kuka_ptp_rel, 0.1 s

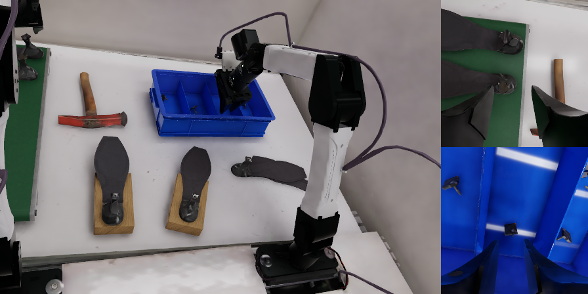R joints 9 120 92 -37 1 -7, 462 -234 63, 39 5 -92, 25 -97 5, 30. L joints 1 122 112 -31 5 -8, 566 298 180, 74 -6 -67, 6 -99 15, 46. Camera -267 192 715, 61 -39 -69, -25 -92 30

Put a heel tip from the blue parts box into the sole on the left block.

R: PTP_REL {A1 0.05, A2 0.83, A3 0.21, A4 -0.10, A5 0.14, A6 -0.04}
R: GRIP(30.0)
